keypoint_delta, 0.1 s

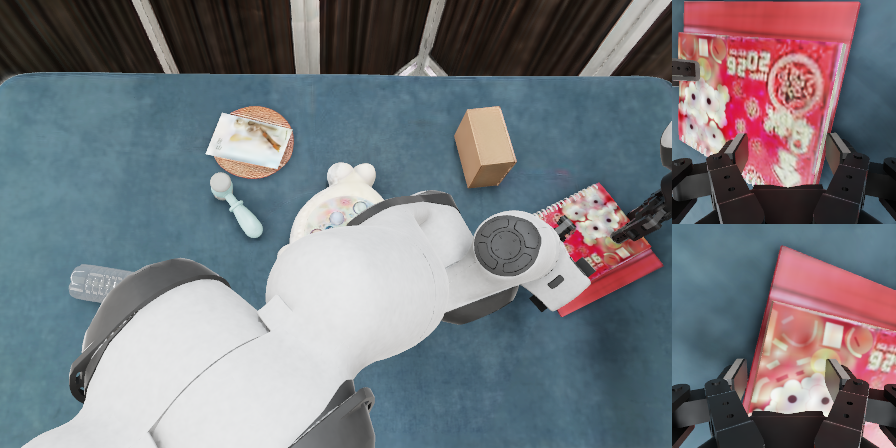R 530 792 311, -22 97 -11, -71 -24 -66, 60. L 363 781 260, 50 83 25, -66 55 -51, 60. Camera 815, 2 93 37, 100 -2 0

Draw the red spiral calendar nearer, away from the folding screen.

R484498465502501498492496497 L485503483500501497503495504
